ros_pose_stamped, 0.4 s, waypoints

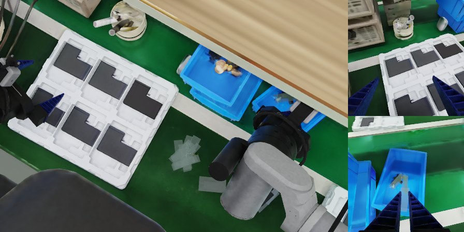R 452 -198 124, 72 -13 -69, -17 -99 0, 16. L 248 313 104, 78 -23 -58, -28 -96 0, 103. Camera 177 -64 1038, 15 9 -98, 51 -86 0
right_pose: {position: {x: 0.4518, y: -0.1984, z: 0.1242}, orientation: {x: 0.915, y: -0.077, z: 0.395, w: 0.036}}
right_gripper: {position: 0.0155}
left_pose: {position: {x: 0.2477, y: 0.3125, z: 0.1042}, orientation: {x: 0.880, y: -0.123, z: 0.455, w: 0.066}}
left_gripper: {position: 0.1034}

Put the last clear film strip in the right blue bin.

right_pose: {position: {x: 0.4870, y: -0.2123, z: 0.0652}, orientation: {x: 0.909, y: -0.086, z: 0.406, w: 0.039}}
right_gripper: {position: 0.0019}
